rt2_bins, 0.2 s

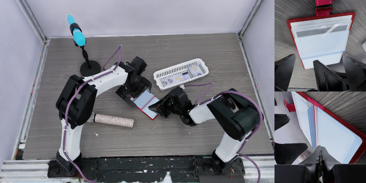R 275 -38 20, 53 58 -61, -41 -45 -79, 0. L 315 12 41, 14 -15 -98, 71 -68 20, 89. Camera -166 14 960, 49 2 -87, -1 -100 -2

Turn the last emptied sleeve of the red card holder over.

0 128 128 128 128 129 128 255 128 127 127 128 128 128 2
